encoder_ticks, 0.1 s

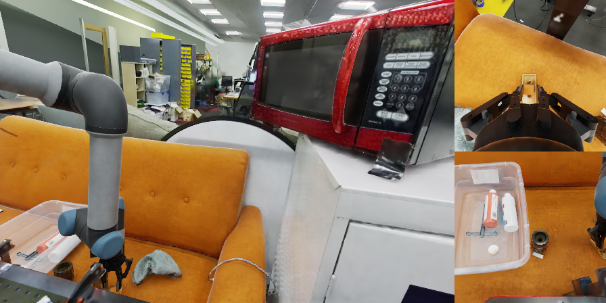R joints -204 19 80 -172 -108 -226, 367 -103 56, -37 -17 -91, -41 91 -1, 31. Camera -121 -559 788, 93 17 -34, 21 -98 8
-277,2262,2953,86,820,-524,31

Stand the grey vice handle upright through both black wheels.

-248,2194,3032,79,831,-445,31
